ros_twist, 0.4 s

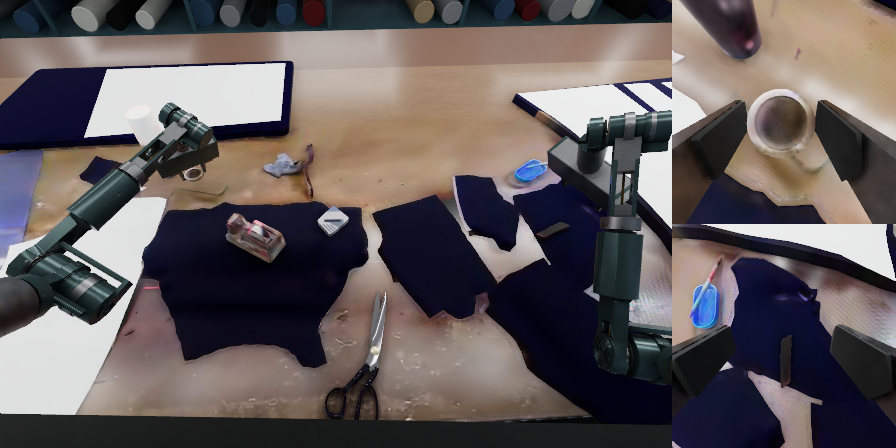R 625 -557 141, 29 -55 -79, -89 -46 -1, 80. L 774 415 61, 39 27 -88, 58 -81 0, 52. Base. Head 0 52. Camera 111 1 674, 62 1 -79, 2 -100 0

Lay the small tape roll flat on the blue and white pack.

right_twist: {linear: {x: 0.000, y: 0.000, z: 0.000}, angular: {x: 0.00, y: 0.00, z: 0.00}}
right_gripper: {position: 0.079}
left_twist: {linear: {x: -0.090, y: -0.261, z: 0.007}, angular: {x: -0.02, y: -0.01, z: -0.22}}
left_gripper: {position: 0.011}
cmd_vel: {linear: {x: 0.000, y: 0.000}, angular: {z: 0.000}}
head: {pan: 0.00, tilt: 0.00}
